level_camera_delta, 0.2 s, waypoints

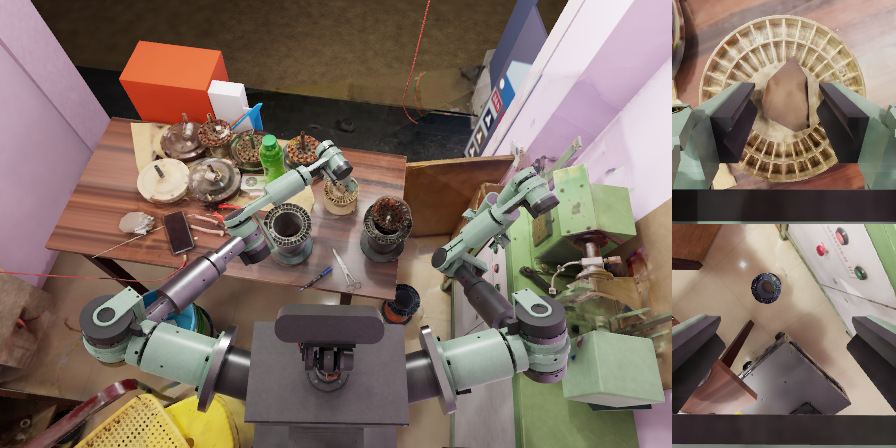R 470 1142 552, 1 100 1, 70 -1 -71, 75. L 50 1235 793, 18 95 26, 87 -3 -49, 41. Camera 1345, 2 89 46, 100 -2 0

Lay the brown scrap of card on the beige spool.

L500500500500500500503
